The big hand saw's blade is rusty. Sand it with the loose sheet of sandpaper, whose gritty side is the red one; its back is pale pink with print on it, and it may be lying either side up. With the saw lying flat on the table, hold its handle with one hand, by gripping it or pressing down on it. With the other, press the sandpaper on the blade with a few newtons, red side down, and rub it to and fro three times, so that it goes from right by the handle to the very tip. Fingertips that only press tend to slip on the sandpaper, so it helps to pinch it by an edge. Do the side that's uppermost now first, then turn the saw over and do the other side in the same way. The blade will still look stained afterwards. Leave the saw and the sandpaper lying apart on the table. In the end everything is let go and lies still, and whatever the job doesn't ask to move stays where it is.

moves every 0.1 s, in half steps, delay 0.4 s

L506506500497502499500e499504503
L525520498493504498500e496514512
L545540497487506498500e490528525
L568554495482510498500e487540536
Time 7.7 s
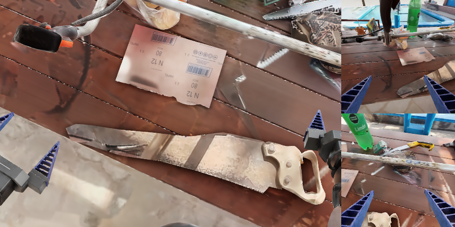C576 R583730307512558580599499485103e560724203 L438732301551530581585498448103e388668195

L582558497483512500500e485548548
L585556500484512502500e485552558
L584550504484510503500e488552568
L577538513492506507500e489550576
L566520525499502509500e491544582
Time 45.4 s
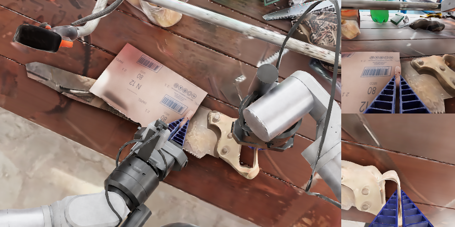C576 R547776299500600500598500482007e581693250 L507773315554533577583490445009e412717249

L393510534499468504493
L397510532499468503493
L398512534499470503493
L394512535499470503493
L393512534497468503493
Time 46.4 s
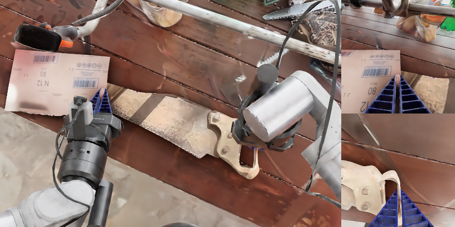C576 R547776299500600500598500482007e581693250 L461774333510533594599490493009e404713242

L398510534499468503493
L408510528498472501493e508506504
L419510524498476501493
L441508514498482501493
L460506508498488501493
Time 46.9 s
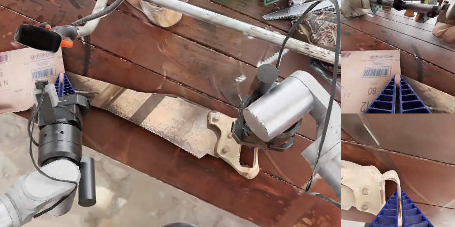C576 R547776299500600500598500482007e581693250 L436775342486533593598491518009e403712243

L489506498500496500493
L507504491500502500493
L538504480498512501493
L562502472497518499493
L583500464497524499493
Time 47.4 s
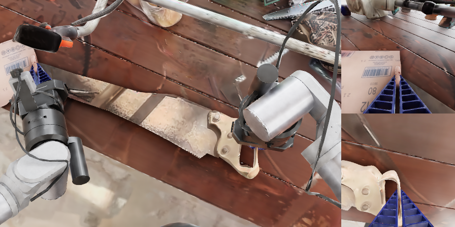C576 R547776299500600500598500482007e581693250 L423776347473533590594491532009e405713244

L594500458497528499493
L596500460499530498493
L596500460499530498493
L594500460497528499493
L596500460497530499493
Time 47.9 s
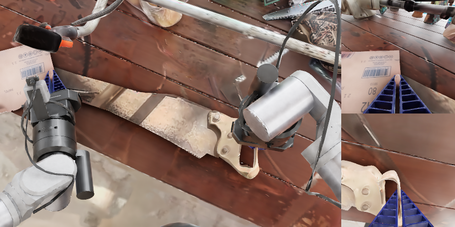C576 R547776299500600500598500482007e581693250 L435776342484533593598492519009e404713242

L598502459497530499493
L596502460497530499493
L598502459497530497493
L599502456497530499493
L599502456497528499493
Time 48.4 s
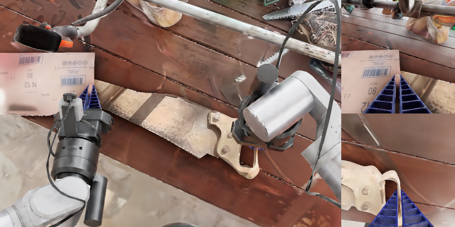C576 R547776299500600500598500482007e581693250 L458774334508533594600492494009e404713241

L599502456497528499493
L598504459497530499493
L596504460497530499493
L593504463498528501493
L593502463498528501493
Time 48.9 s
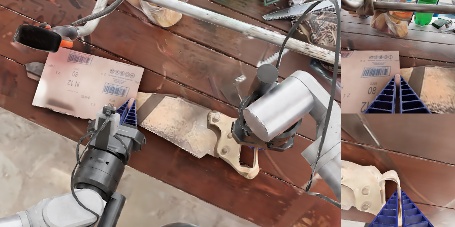C576 R547776299500600500598500482007e581693250 L482773325532533589595492469009e406715243

L582502467497526499493
L570502471498524501493
L546504481499516503493
L531504487498510501493
L503504497500502500493
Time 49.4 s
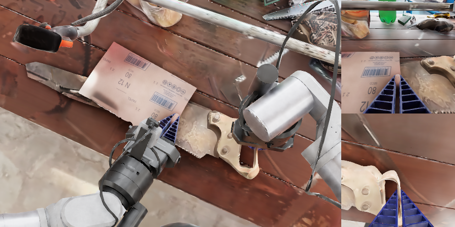C576 R547776299500600500598500482007e581693250 L506773316553533578584491446009e412717247

L484506502500496500493
L453506512498486501493
L430508523499478503493
L409508532501472502493e475494466
L399510533499470503493
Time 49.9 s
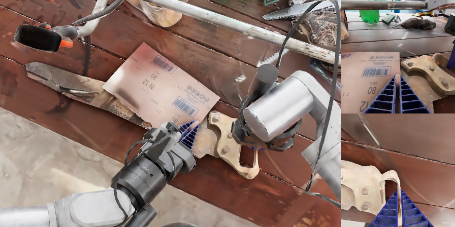C576 R547776299500600500598500482007e581693250 L515773313561533572578491438009e414717250

L394510535499468503493
L394510535499468503493
L395510533499470503493
L393510534499470503493
L395510533499470503493
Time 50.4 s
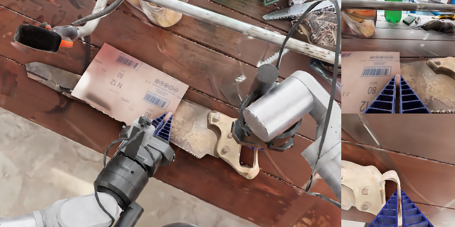C576 R547776299500600500598500482007e581693250 L498773319546533582588490454009e410716244

L395512533499468503493
L394512535499468503493
L396510535499470503493
L393510534499470503493
L395510533499470503493
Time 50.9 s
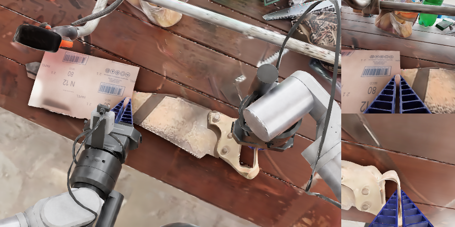C576 R547776299500600500598500482007e581693250 L475774327524533591597490478009e405714240

L397510532499468503493
L397510532499468503493
L399510533499470503493
L400510535499470503493
L409510530498472501493
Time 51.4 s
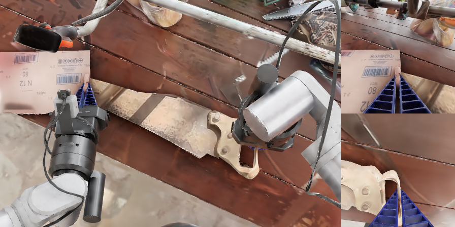C576 R547776299500600500598500482007e581693250 L451775337501533594599490503009e404713240

L418510525498474501493
L441508514498482501493
L460508506498488501493
L478506499500494500493
L486506496
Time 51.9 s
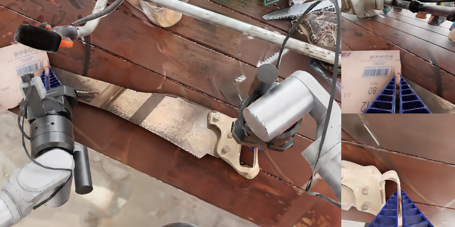C576 R547776299500600500598500482007e581693250 L428776346478533592596491527009e405713242

L492506496
L494506496
L494506496
L494506496
L496504495
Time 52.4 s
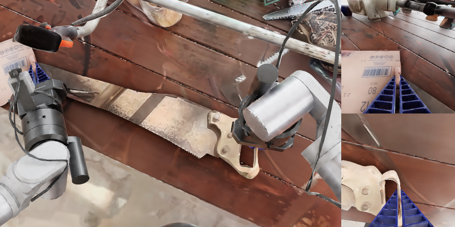C576 R547776299500600500598500482007e581693250 L422776348472533590594491533009e405713244

L496504495
L496506495
L496506495
L496504495
L496504495
L496506495
R500492500504500499493 L495476493
R500486500506500500493 L495444493
R501484504506498500493 L496436501
R501482508519500493493 L501444504504510499493
R500478511531500487493 L500454500502518499493
R499478503533496486493 L500456500501522502493
R500478500531496487493 L504460499502524499493
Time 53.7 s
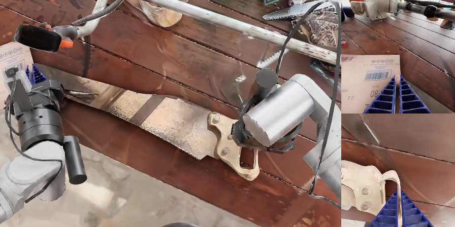C576 R547775298500600502598500483007e583693248 L421771346471535589594492533009e401711242

R504478501533498486493 L504462499502526499493
R508478499533498486493 L502464499503524501493
R516478497533498484493 L503462501503524501493
R518478496533498484493 L504464499502524499493
R521480493531498485493 L503474501503514501493
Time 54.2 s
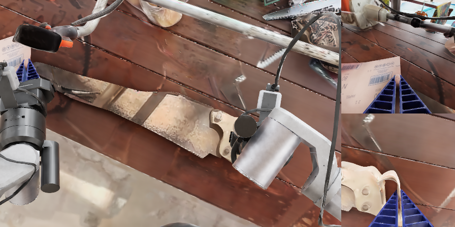C576 R549770300513594531598493481007e589695241 L422762345491535593599491513009e390699241

R525482491531498485493 L501486502
R529484492533496484493 L503490503
R533484491533496484493 L501490504
R534486488531498485493 L501490504
R535488490531498487493 L502490506
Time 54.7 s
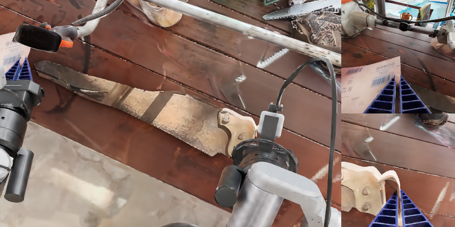C576 R554765299524580555597486479007e593697234 L422757344504535593600491499009e383689240

R535490490531498487493 L499494504
R536490489533498484493 L499496503
R535490490533498484493e502520451 L501496502
R536492489530498483493e499520449
R536492489531500485493
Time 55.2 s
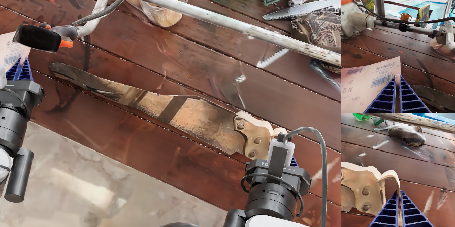C576 R563761297532553578595480475007e597701223 L423756344505535594600492498009e383689240

R533492492531500485493
R518494498518500490493
R515496499518498490493
R515490501525498487493
R516496497519500489493e483520476
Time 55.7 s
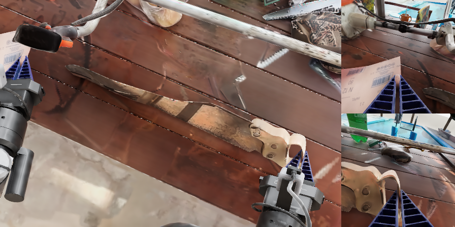C576 R570758295536526590592476470007e597704213 L423755345505534594600491498009e383689240

R513498500519500489493e479522478
R515500501522500490493
R515500501524500489493
R511498500513500493493
R505500502509500495493
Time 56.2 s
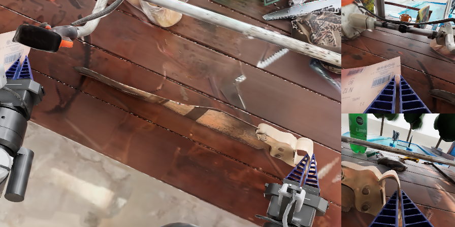C576 R573758293536507593591473467007e593708210 L423755345505534594600492498009e383689241

R505500502513500493493e476518487
R505500502509500495493e483514487
R507500502
R505498502
R503498503
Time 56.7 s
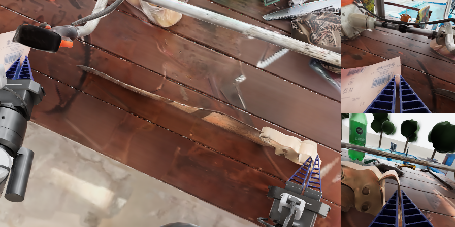C576 R575759293535492593589473464007e588713208 L423755345505534594600492498009e383689241

R503498503
R503498503
R503498503
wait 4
R499504496501502502507
R497508492
R495512485499506503500
R493514479497508503500
R489514476491510505500
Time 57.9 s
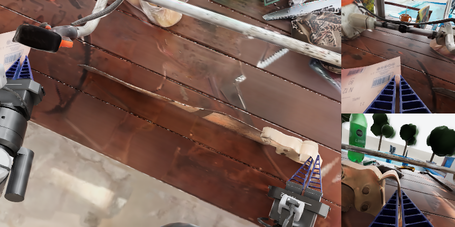C576 R576759293535489593589472463007e586714207 L423755345505534594600492498009e383689241

R488514477487510507500e488508466
R487516475489510510500e487510462
R489520474489510510500
R491518482492506507500
R492520484492504507500
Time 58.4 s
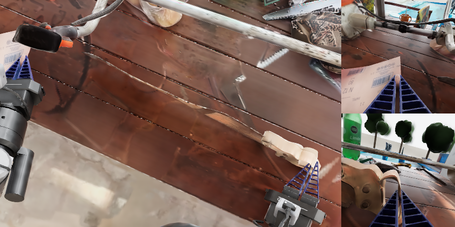C576 R575761290542492590586473457008e583716205 L423755345505534594600492498009e383689241

R493522481490504508500
R493524479488506508500e488504472
R494524483489504506507e488506472
R494526483489504506500
R494526483490504508500
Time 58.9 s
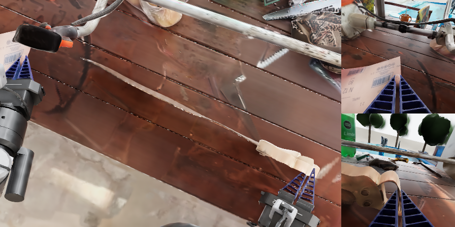C576 R574761286549499587585477452008e581717200 L423755345505534594600492498009e383689241

R494526483490504508500
R495524485491502505500
R496522489492500503507
R499520490492500503500
R499520490492500503500
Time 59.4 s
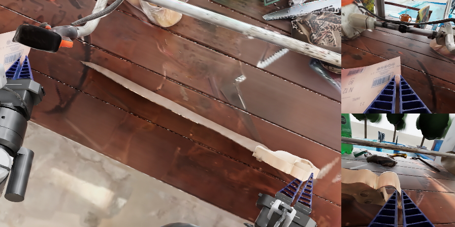C576 R573763285552504585584479450010e579718197 L423755345505534594600492498009e383689241

R497516491
R497516492
R497516492
R497516492
R497516492
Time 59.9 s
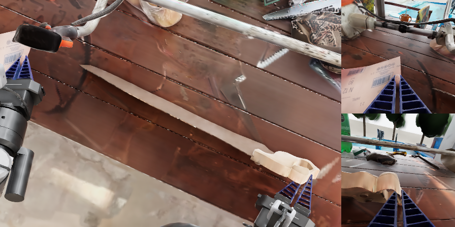C576 R573763284552506585584479450010e579718197 L423755345505534594600492498009e383689241

R497516492
R497516492
R497516492
R497516492
R497516492
R497514491497502503500
R496514489498506505500
R494518483494508506500
R491520480493508509500
R493516486496504506514e484506480
R496504495498500501506e490504484
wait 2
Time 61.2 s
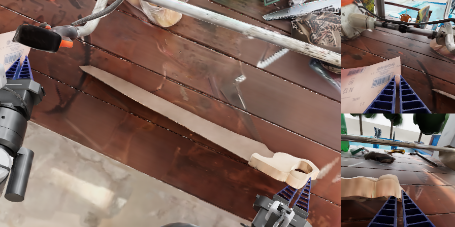C576 R572765282556509583582481446011e577719196 L423755345505534594600492498009e383689241

hold
hold
hold
R491512493491500512500
R483524487482500521500
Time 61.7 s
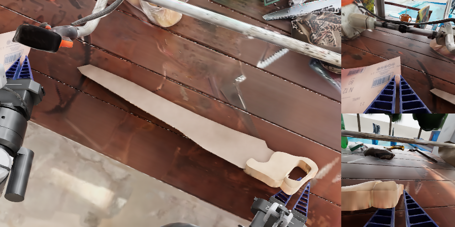C576 R572767281556511582582481446017e576719194 L423755345505534594600492498009e383689241

R483524487479500524500
R488520489480500526500
R490518491480500526500
R490516491481500526500
R488516491481500526500
R488516491479500524500
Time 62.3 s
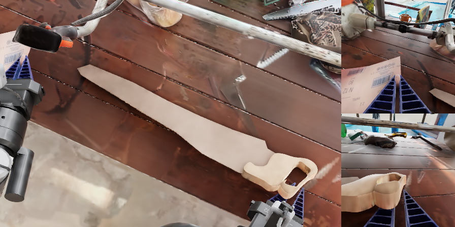C576 R569772278554530579584486448017e579718191 L423755345505534594600492498009e383689241

R488510491479500524500
R490504495481500526500
R490498489485502518500
R489494481487502511500
R484498472486504509500e493502487
